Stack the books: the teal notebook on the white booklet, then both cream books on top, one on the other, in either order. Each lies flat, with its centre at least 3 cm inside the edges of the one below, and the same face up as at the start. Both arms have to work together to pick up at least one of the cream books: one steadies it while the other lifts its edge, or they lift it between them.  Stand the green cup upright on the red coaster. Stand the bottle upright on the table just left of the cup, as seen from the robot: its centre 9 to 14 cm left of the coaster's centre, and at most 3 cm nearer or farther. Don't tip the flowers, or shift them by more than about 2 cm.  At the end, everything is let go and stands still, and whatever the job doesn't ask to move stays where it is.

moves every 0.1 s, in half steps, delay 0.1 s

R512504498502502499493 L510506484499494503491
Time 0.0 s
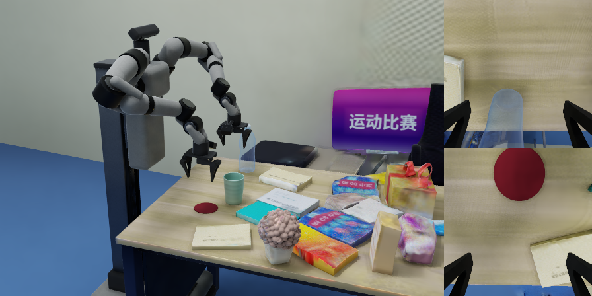C520 R481679652498600501594502466089e414591618 L512678736500600500406500535089e482591806

R523508499506504498492 L518510469495486506491
R551518495513512494470 L536520428489472512468
R568528496517516493475 L547532402486460517473
R581534492519518492460e540542500 L555538378480456517460e563606413
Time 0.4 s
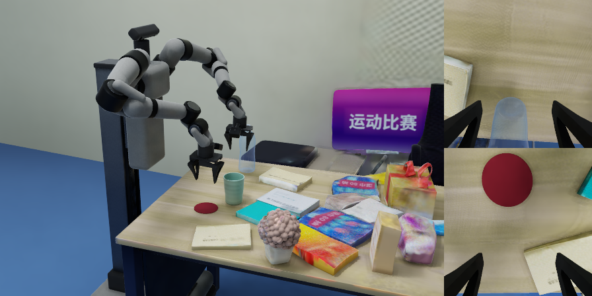C520 R488681650500600506592502461062e417595617 L519681728497600496402498520059e488600800

R581538498522518491473e540546502 L546542371478456517472e546610406
R588532494522520489466 L550538371476454516468
R586534494520520490482 L548538370473454515484
R583538497522520489486 L543540374473454515488
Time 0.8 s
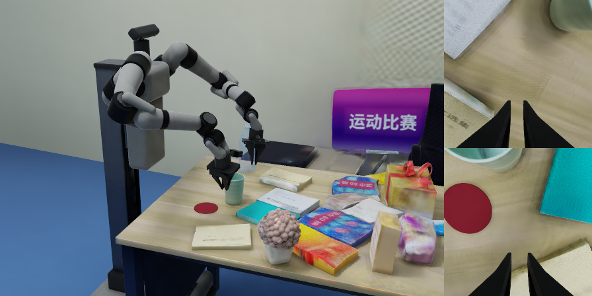C520 R505688648508598519585503448010e425604618 L533688705494598479401491486007e496622783

R584536499522520489500 L538540373473454515500
R585534497522522489500 L542536372472454511500
R585534497521522487500 L544534371471454509500
R577532499521518487500 L537530382473460508500e475540384
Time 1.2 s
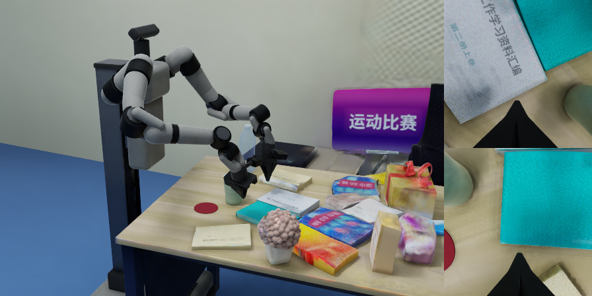C520 R522695645519593531577505436000e432616621 L545696683500592461413481456000e494641761

R567530500518516490500 L531524390475464508500e480516395
R547518502513510494500 L518510421481476508500
R529508506509506495500 L507500448489488504500
R515500502 L503498476494496502500
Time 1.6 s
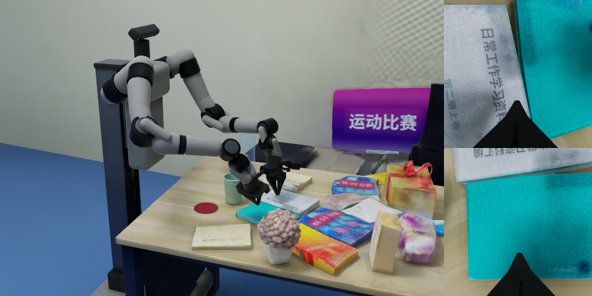C520 R533700645528588538570509429000e438625625 L552701666507586450425471440000e490646743

R506500498 L501498491
L499498496
L499498496
L499496496
L499496496
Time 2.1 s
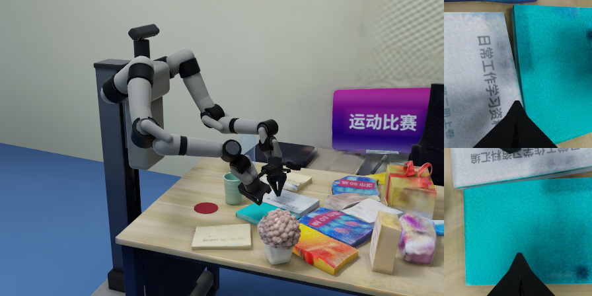C520 R534700645528588539570509429000e438626626 L552701665507586449426471440000e489646742

L499498496
L499498496
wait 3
R500508500
R500514500
R497534499
R499546496
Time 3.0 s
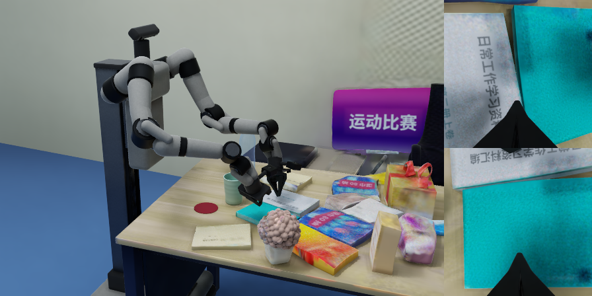C520 R534702645529587540570510429000e438627626 L552701665507586449426470440000e489646742

R497544497
R496534499
R489526497497500503500
R477528494
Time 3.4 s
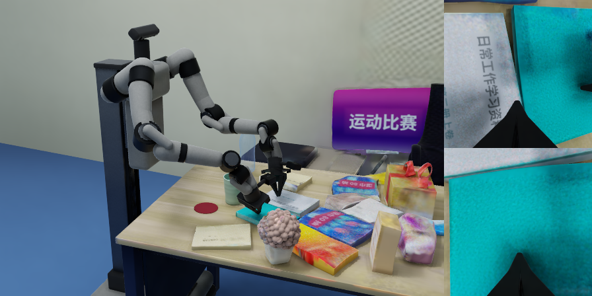C520 R533709645528587540570510429000e439630628 L552701665507586449426470440000e489646742

R464532490496500508500
R450538488497502509500
R430538482497502511500
R415538474497502511500
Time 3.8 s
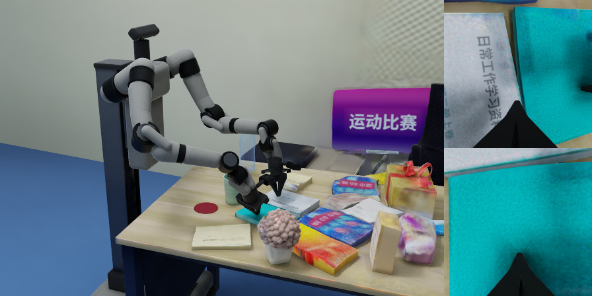C520 R532710645529587540570509429000e437630627 L552701665507586449426470440000e489646742

R412538479497502511500
R417536488497502511500
R435536493497500511500
R452536494500500513500
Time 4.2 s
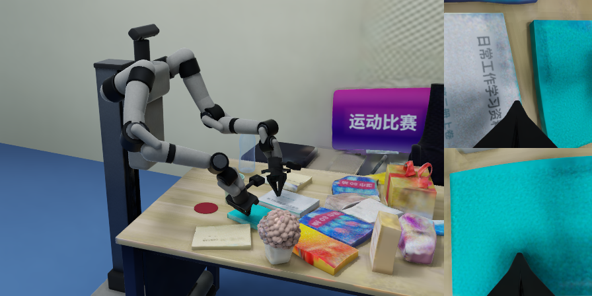C520 R523710643530587539570508429000e430628623 L552701665507586449426470440000e489646741

R461536497499500511500
R461536497499500511500
R461536497497502511500
R461536497497502511500
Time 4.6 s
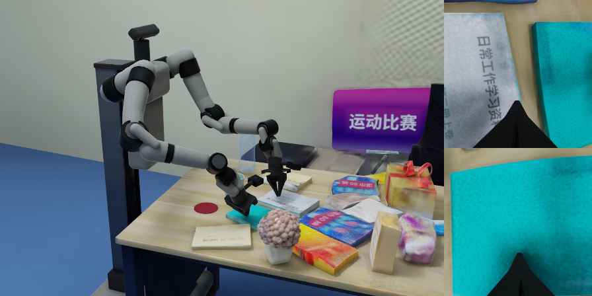C520 R523710643530587540570508429000e429628623 L552701665507586449426470440000e489646741

R461536497500500513500
R461536497500500513500
R461536497499502511500
R466530498499500511500 L496500493
R472524498499500509500 L490500488
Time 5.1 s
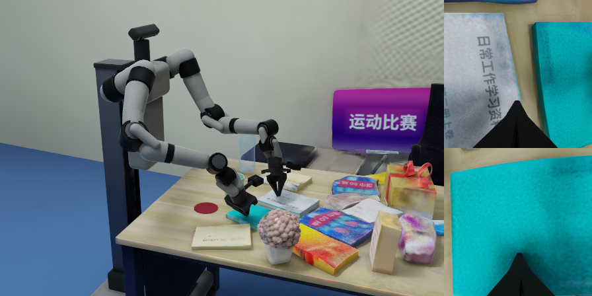C520 R523710643530587540570508429000e429628623 L552701664507586449426470440000e489646741

R483506499499500504500 L480498477499502498500
R496488501499500503500 L470502472
R497466499497506503500 L471502473499502498500
R501446496495512504500 L479500479
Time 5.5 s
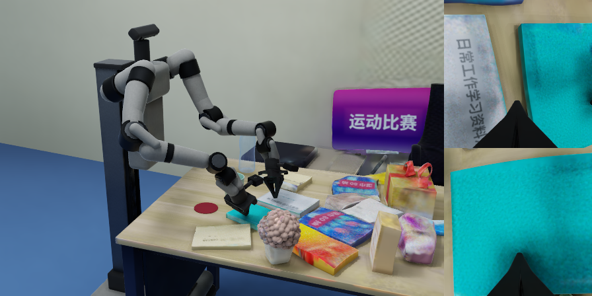C520 R522709643529587539569510428000e429627622 L548701660506585447426469441000e487647739

R510452493490528503500 L492500494
R512476490489542505500
R508494493493548504500
R506504505497550503500
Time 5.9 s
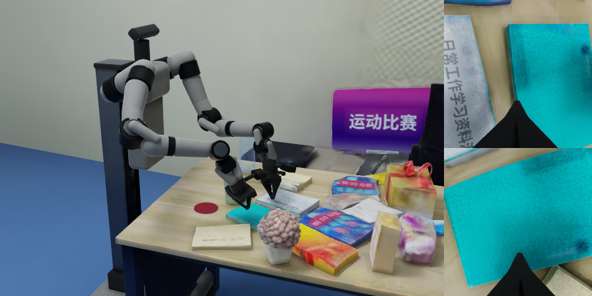C520 R523702640534590526549507413000e429627622 L546701658506584447425468441000e486648738

R498510501503550501500
R497508499508550498500 Le507496510
R491508490512550492500 Le507496510
R487508493517546488500
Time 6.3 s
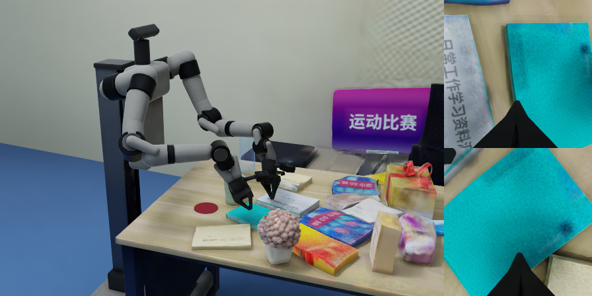C520 R525701637544589513513509401000e426640627 L546701657507585447425469441000e486648739

R480510489522542483500 L506502505
R481506485525542478500e442584562 L503502503
R475506480525542480500e446584575
R472510485526540482500
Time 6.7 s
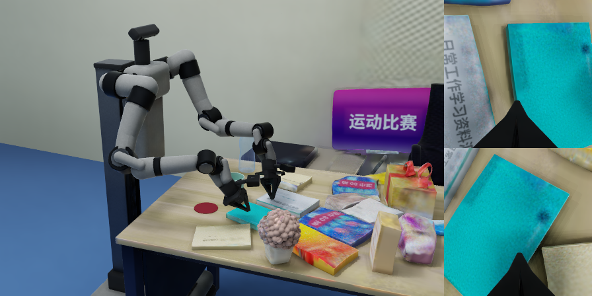C520 R522701632560579509483524405000e416655637 L546701658507585448425470441000e487648739

R477506494522530485500
R484498488515524489500e485546567
R494494495508514493500e504536560
R500496506505504496500
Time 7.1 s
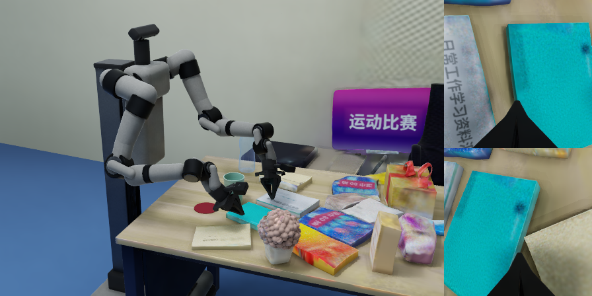C520 R518701628569572505465539415000e410665649 L546701658507585447425469441000e487648739

R502500512 Le507496508
R502496506e503506510 Le507496508
R501496504e503504510
R501496504
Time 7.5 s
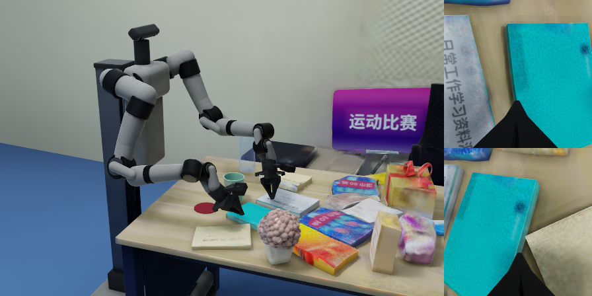C520 R518702629569572506465540416000e411667653 L546701658507585447425469441000e488647740

hold
hold
hold
hold
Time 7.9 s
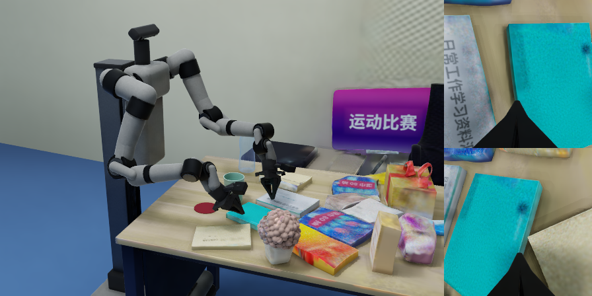C520 R518701629570572506465541415000e411667653 L546701658507585447425469441000e488647740

hold
hold
R501508502 L500510500
R503518503 L500522500
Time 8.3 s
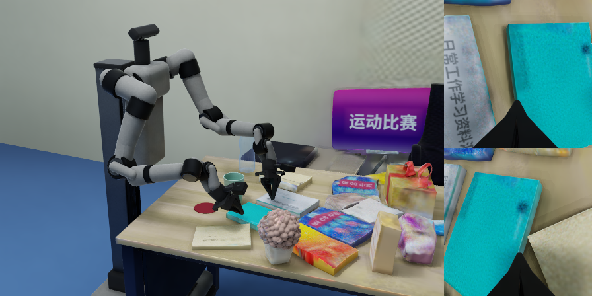C520 R518702629569572506466540415000e411667654 L546701658507585447425470441000e488647740

R505540509e503510522 L499542503
R505558515e504512528 L497556505
R506554519 L494550502
R508538519 L490538495
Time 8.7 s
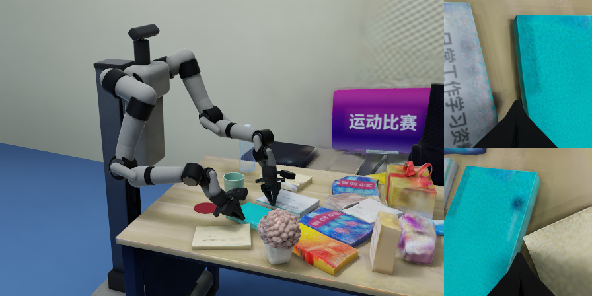C520 R519708630570572505466540415000e411669656 L547709658508585447425470441000e487647740

R514514517501498497500 L481518481496500501500
R518502524503496497500 L473500468494502502500
R520494525505496496500e519510528 L470494465493504504500
R524490530506496494500e522510531 L472488463492504507500
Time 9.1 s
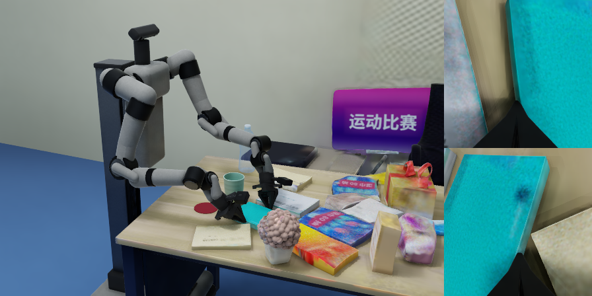C520 R520712633570571507467541415000e412669658 L544713656507584447425469441000e486648739

R522484531508496493500 L477484465491504505500
R523476533510494493500 L473476460491506505500
R526450530508494493500 L477450461491506505500
R532424528508494491500 L483422459489506505500
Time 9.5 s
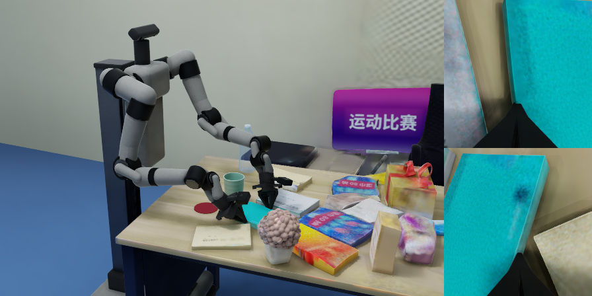C520 R521712634569572507466541415000e414670661 L544713657507585448426470440000e486648738

R536422522505494490500e538502520 L486424456487506506500
R534442527507494489500e534502523 L483444459489506505500
R524468530508494491500 L476466462489506505500
R522476529506494492500 L472476463489506505500
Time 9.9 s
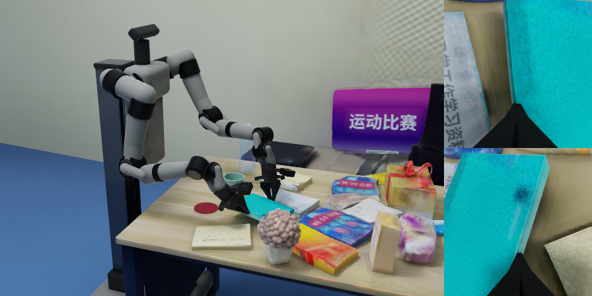C520 R523703634570571507466541415000e419671664 L546704656508585448426470440000e487647738

R521480527506492492500 L471478461488508508500
R520482530506492494500 L469480461490508507500
R520482530506492494500 L469482461490506507500
R519482528506494494500 L469482461490506507500
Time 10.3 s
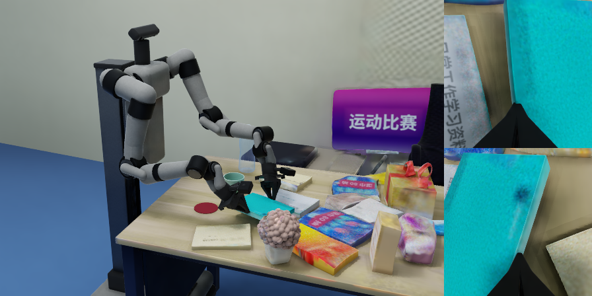C520 R523702634570571507466541415000e419671664 L546704656508585448425470440000e487647738

R519482528508494493500 L469480461488506508500
R519482528506494494500 L469480461488506508500
R521482527506494492500 L469480461488506508500
R521482527506494492500 L471480461490506507500
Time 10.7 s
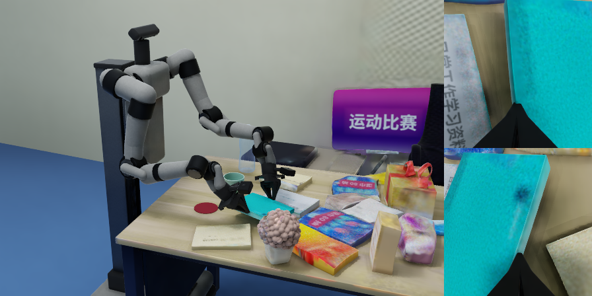C520 R523703634570571507466541416000e420671664 L546704656508585448426470440000e488647738

R535480537506492492500 L484478469488506508500
R550478545506490492500 L495474476488504508500
R584468568508484491500 L524470497487500506500
R606464585508482491500 L545468509487498506500
R616462604508480491500e586478520 L553470528487496506500
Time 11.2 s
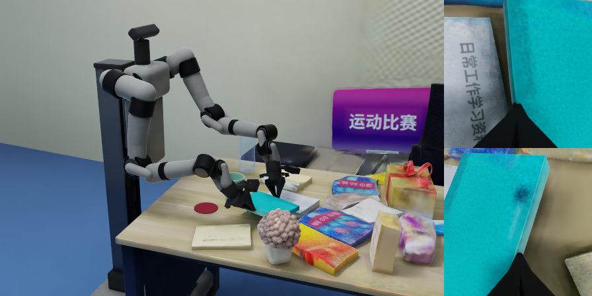C520 R530702638569572510469541414000e425669664 L553703661509585448428469438000e490644740

R610466612508480491500e585478530 L550472535489496504500
R597472625510480491500 L540484542489494504500
R586480630510478491500 L531494547489496505500
R566494612510482491500 L513504527487498506500
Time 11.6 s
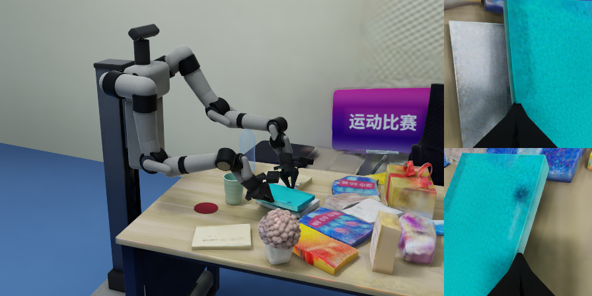C520 R547701653568571515477541412000e438666667 L568702678514585449434470431000e494640746

R551500591508486491500 L499512504485502507500
R533502565508490493500e520496523 L484510476485504505500
R523502554509490495500e513498521 L477512465487506506500
R517494547511492495500 L476500455489508505500
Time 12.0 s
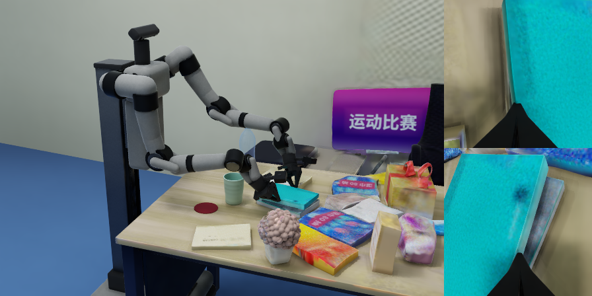C520 R553705662568571518480541411000e442664670 L572707688516585449436470429000e495640751

R517484541510492493500 L474492449489508505500
R516482539508494493500 L473488448489508505500
R516482539508494493500 L471490448489508505500
R516482539508494493500 L471488448489508505500
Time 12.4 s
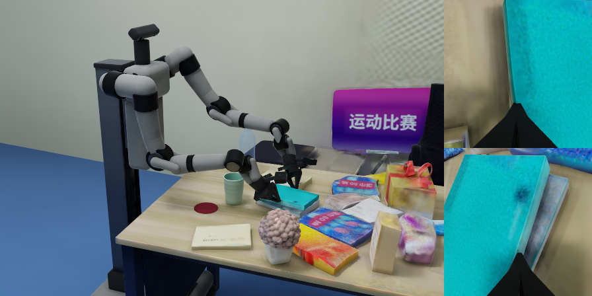C520 R553706662568571518481541411000e443665671 L572708689516585449436470429000e495640751

R516482537508494493500 L473488448489508505500
R516482539508494493500 L473488448489508505500
R516482539508494493500 L471488448489508505500
R516482539508492493500 L471488448487508506500
R516482539509492495500 L471490448487508506500
R514484533507494496500 L476490455489506505500
R511486528507494496500 L479490460490506503500
R506492513503498497500 L489492478494504502500
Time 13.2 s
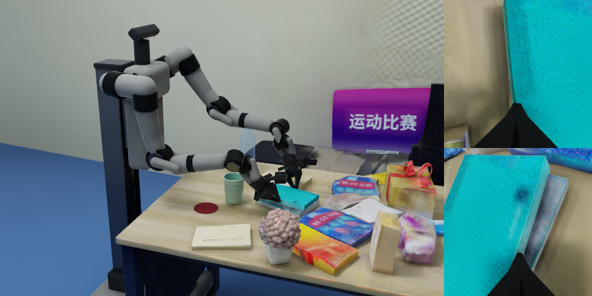C520 R553706662568571518481541411000e442665671 L572707689516585450436470429000e495640751

R500496500500500500500 L499494498500502500500
R493494490 L507488508
R489486478498500501500 L512484519502500499500
R490462488496496499514e497502499 L515460527
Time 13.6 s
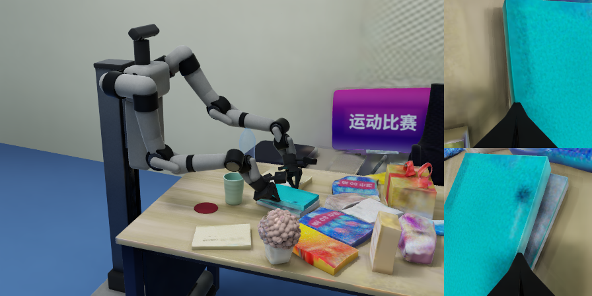C520 R552705662568571519481541411000e442665671 L573706689516585449436470429000e496640752

R490446501494490500506e502498499 L509444531500500500500
R499456536488474495507 L513454548495502497500
R502478560482462495500 L515480569
R500496573476454497510 L511506591498502501500
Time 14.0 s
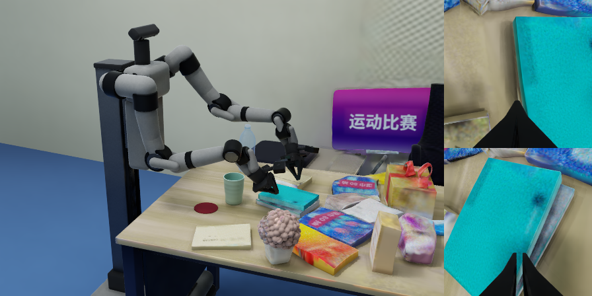C520 R551697666566572523493537407006e442664668 L576697696517584448434471431000e496639759

R501500565472454496509 L505516591496502501500
R505500570472452496512 L509512589495502497500
R503504570472452498508 L507510584495504497500
R502506568471452501507 L508508586496504499500
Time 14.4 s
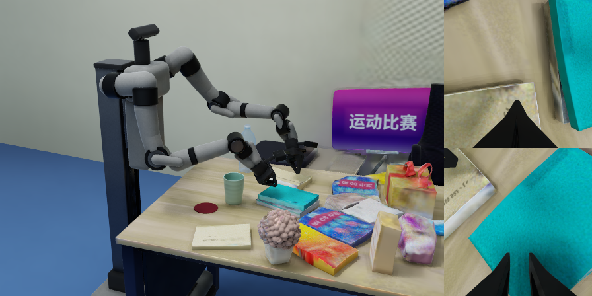C520 R550697683558575532527520406020e443659659 L578699713517582446433469433000e495638771

R503504572471452501500 L508508587496502499500
R506502574471452501500 L510506587493502498500
R506504574471452501500 L506510586493502498500
R510502574473456500500 L505510582496502499500
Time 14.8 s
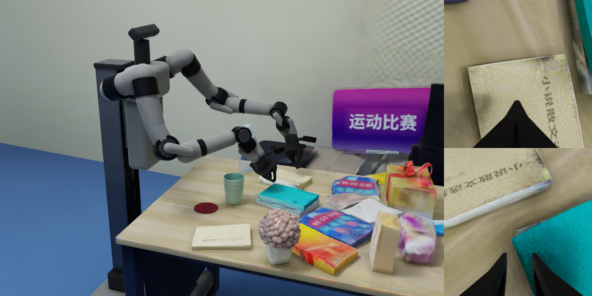C520 R550700699544583535558504418024e452648655 L580699730517580442430468436000e493636782

R511498576473458502500 L503512579496502499500
R510498553480470502500 L503508558
R509494537487480500500 L502508539
R506498513493492498500 L500504515
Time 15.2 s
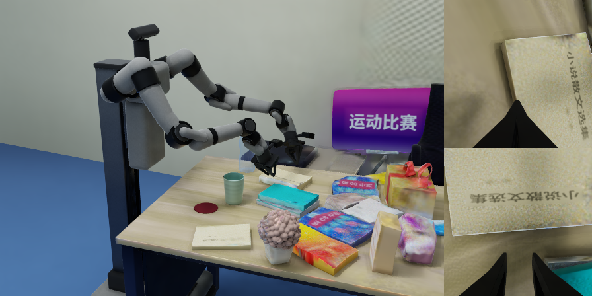C520 R551700712534588532577494436024e462639659 L581701743517578440429467437000e491635787

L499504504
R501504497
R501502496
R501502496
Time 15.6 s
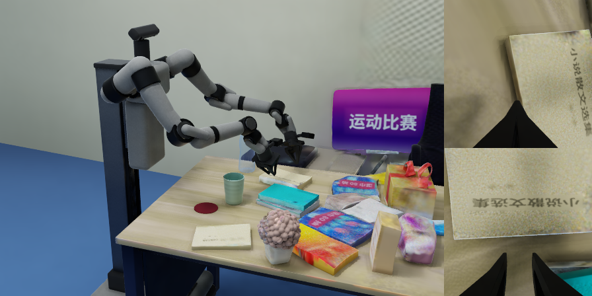C520 R551700713533589532578493437024e464637660 L581701744517578440429467437000e491634788

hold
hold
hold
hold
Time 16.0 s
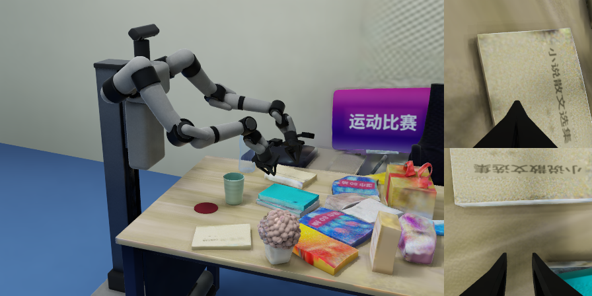C520 R551700713533589531578493438024e464637660 L581701744517578440429467437000e491634788

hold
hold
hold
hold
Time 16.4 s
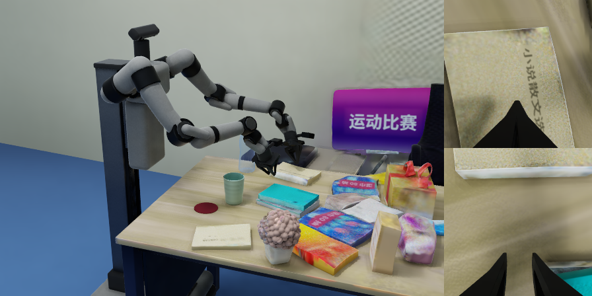C520 R551700713533589531578493438024e464637660 L581701745517578440429467437000e491634788

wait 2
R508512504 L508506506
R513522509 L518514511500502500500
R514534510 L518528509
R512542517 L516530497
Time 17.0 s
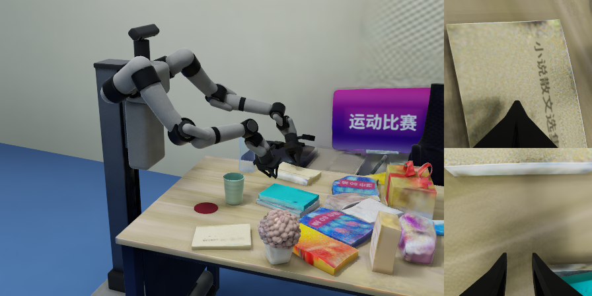C520 R553704713534589530578492438024e465637662 L583705748516578440430467437000e493634785

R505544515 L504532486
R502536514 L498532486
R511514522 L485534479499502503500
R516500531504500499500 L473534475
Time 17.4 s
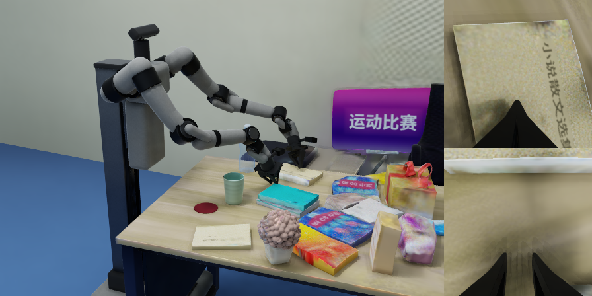C520 R554712715533590530578492438024e466638667 L586707746518577438428468439000e495634781

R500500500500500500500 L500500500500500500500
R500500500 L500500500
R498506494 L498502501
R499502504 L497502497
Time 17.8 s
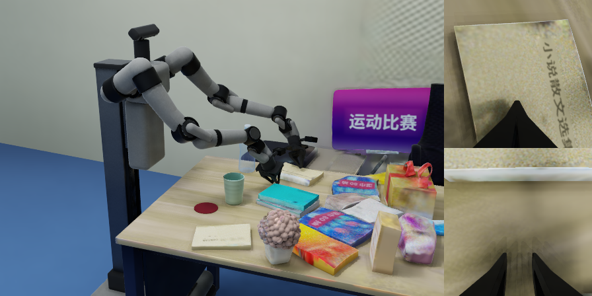C520 R555712716533590530578491438024e467638669 L586707746518576438427468439000e495634781

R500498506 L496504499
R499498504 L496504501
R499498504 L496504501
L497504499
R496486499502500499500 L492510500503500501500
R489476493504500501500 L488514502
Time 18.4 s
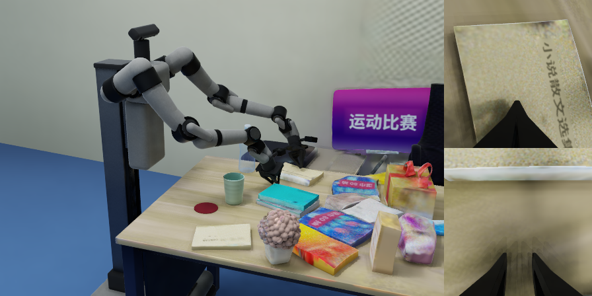C520 R555712716533590529578491438024e467638669 L586707746519576438427469439000e495634781

R479460486505498503500 L476528503504500505500
R470452470504498505500 L466540504505498509500
R477458474504498505500 L450546494504500513500
R485474478 L433552485501502518500
